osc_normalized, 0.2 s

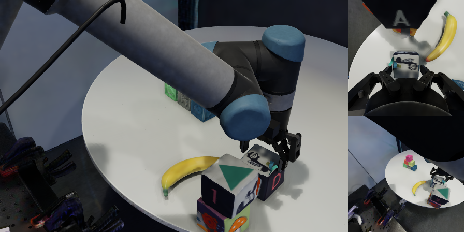R 604 -249 83, 0 0 -100, -20 98 0, 85. Camera 40 -646 719, 49 62 -62, 78 -62 0

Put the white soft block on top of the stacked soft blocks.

[0.003, -0.002, -0.041, 0.000, 0.000, 0.000, -1.00]
